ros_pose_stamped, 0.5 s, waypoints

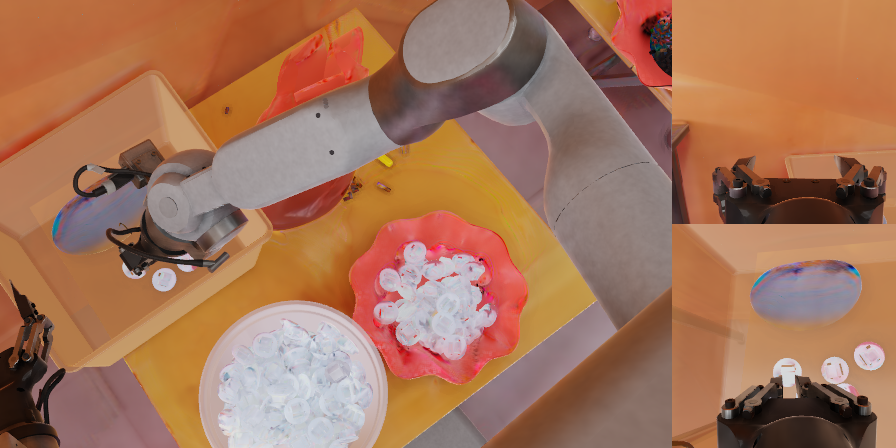R 554 36 54, 25 31 -92, 6 -95 -30, 14. L 542 199 271, 96 -14 -25, -14 -99 2, 88. Camera 125 36 1138, 27 -21 -94, -62 -78 0
right_pose: {position: {x: 0.5544, y: 0.0355, z: 0.0543}, orientation: {x: -0.979, y: -0.012, z: -0.131, w: 0.157}}
right_gripper: {position: 0.0136}
left_pose: {position: {x: 0.5420, y: 0.1994, z: 0.2706}, orientation: {x: 0.790, y: -0.050, z: 0.609, w: 0.052}}
left_gripper: {position: 0.0878}

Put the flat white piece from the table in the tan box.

right_pose: {position: {x: 0.5650, y: 0.0424, z: 0.0323}, orientation: {x: -0.978, y: -0.001, z: -0.134, w: 0.159}}
right_gripper: {position: 0.0245}
